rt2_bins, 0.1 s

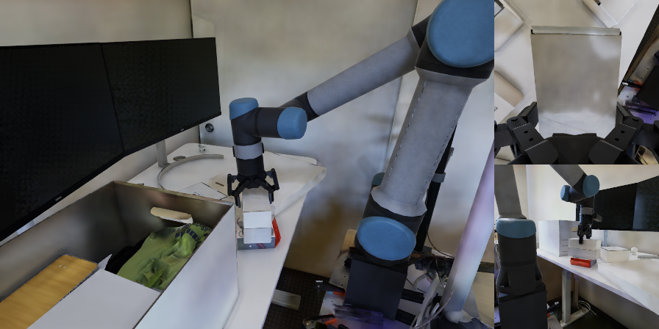R 357 104 124, -10 -5 -99, -87 -47 11, 85. Camera 47 796 588, 40 -82 -41, -90 -44 0

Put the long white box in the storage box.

0 128 128 128 128 128 128 28
